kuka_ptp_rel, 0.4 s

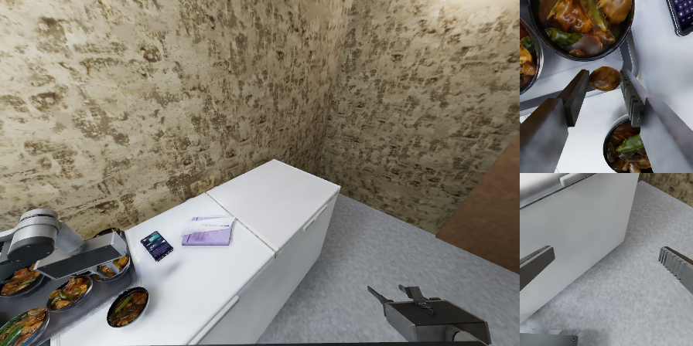R joints 64 -69 -70 -139 29 65 2, 390 -390 103, 77 2 -64, 3 -100 0, 92. L joints -123 -20 144 -127 -54 83 -80, 452 505 101, 16 8 -98, 44 -90 0, 27. Torso joints 655. Base. Camera 136 -1 679, 86 0 -52, -1 -100 -1

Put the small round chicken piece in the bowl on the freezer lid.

L: PTP_REL {A1 3.79, A2 -4.67, A3 4.56, A4 -15.06, A5 8.81, A6 7.28, A7 -1.51}
L: GRIP(22.9)
